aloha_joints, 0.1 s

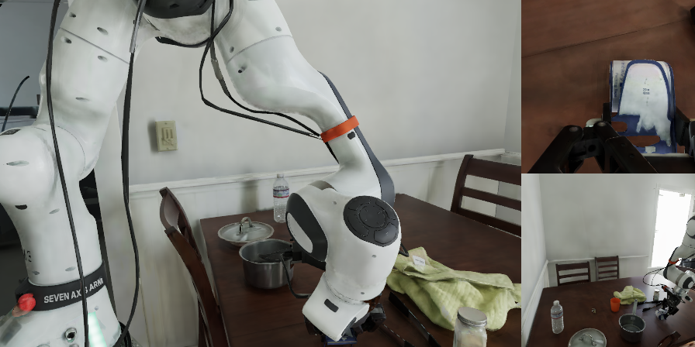R joints -36 30 -14 -131 64 137 30, 356 -314 34, 35 36 -87, 71 -70 0, 56. Camera -135 -625 483, 68 70 -22, 71 -71 -4
[-0.622, 0.523, -0.248, -2.285, 1.118, 2.389, 0.524, 0.63]

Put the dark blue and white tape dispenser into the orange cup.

[-0.614, 0.488, -0.259, -2.303, 1.095, 2.381, 0.547, 0.18]
